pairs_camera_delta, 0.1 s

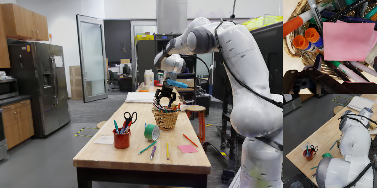R 144 81 1173, -21 98 3, -88 -17 -44, 85. Camera 421, -1 -98 -18

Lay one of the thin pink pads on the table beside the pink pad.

position x=-4 y=+17 z=+1 rotation rx=+1.5 ry=+0.1 rz=+0.0
